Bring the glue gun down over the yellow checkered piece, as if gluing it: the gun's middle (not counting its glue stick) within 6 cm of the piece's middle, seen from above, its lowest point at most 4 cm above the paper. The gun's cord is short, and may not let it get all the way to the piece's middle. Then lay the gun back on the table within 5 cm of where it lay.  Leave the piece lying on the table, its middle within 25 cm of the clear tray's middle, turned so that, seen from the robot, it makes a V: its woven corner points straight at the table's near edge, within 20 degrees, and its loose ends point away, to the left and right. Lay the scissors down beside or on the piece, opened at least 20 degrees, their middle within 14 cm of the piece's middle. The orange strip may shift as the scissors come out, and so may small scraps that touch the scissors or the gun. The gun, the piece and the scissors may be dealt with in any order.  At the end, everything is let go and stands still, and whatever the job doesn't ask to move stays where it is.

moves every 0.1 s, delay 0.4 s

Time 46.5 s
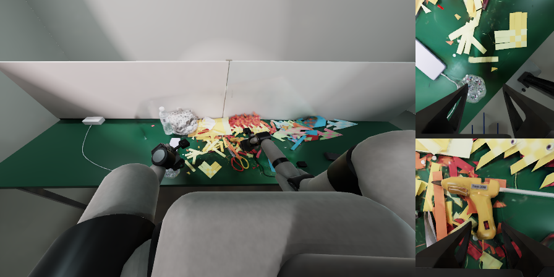C546 R566666385488586549597501524057e576596283 L462643336526594522565500424067e439604242

R496472491
R494465483
R482478465499498500469
R472495450498495500469
R471516443494484498481
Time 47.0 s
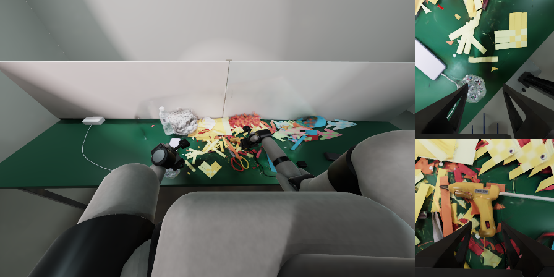C546 R565661385487586549597500524057e577597282 L462643336526594522565500424067e439604242

R472525445492474497500
R483520458493474496500
R489511470496477496500
R493504484499484498500
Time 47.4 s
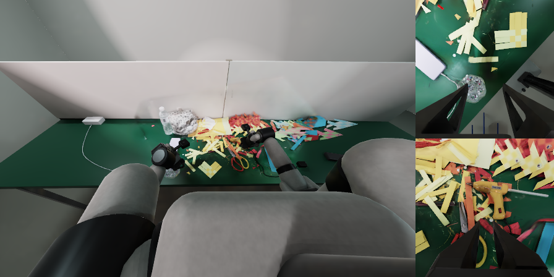C546 R556651372485586548595500531025e581600273 L462643336526594522565500424067e439604242

R495501490500490499500
R499501495500496499500
R499498500
R499497501
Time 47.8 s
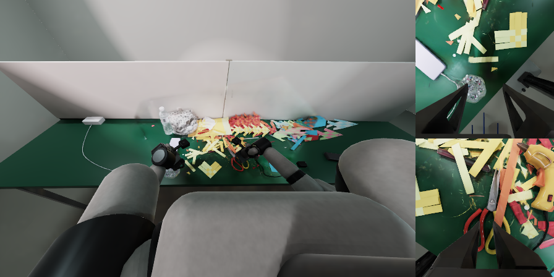C546 R546660355475591532579501561025e592596269 L462643336526594522565500424067e439604242

R499497501
R499497501
R500498501
hold
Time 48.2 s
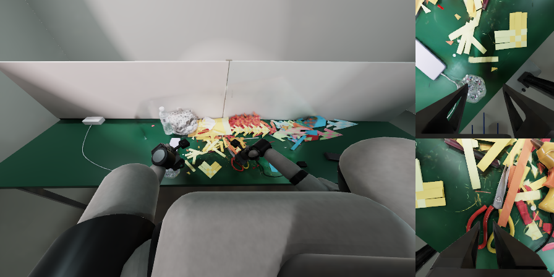C546 R546661353474592530576500565025e594594269 L462643336526594522565500424067e439604242

hold
hold
R500501499
R501504497500501501500
R502505496
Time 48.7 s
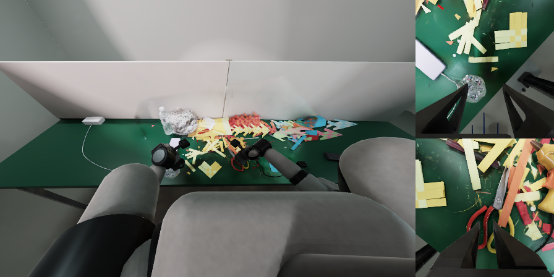C546 R546661353474592530576500565025e594594269 L462643336526594522565500424067e439604242

R501508494
R502509494500502500500
R502509495
R502510495
R502509498
